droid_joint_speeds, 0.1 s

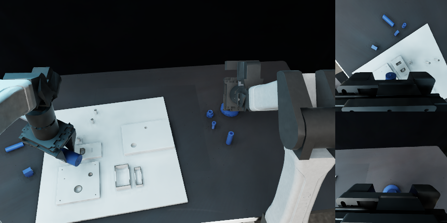R joints -6 108 58 9 0 0, 456 -298 27, 75 -8 -66, -11 -99 -1, 30. L joints -7 97 72 -60 -9 -66, 301 199 88, 11 14 -98, 86 -51 2, 29. Camera -115 0 707, 64 -10 -76, -15 -99 0

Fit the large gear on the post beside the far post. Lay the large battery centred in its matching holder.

[0.00, 0.00, 0.00, 0.00, 0.00, 0.00, 0.99, -0.66, -0.10, -0.14, 0.26, 0.06, 0.58, 1.00]
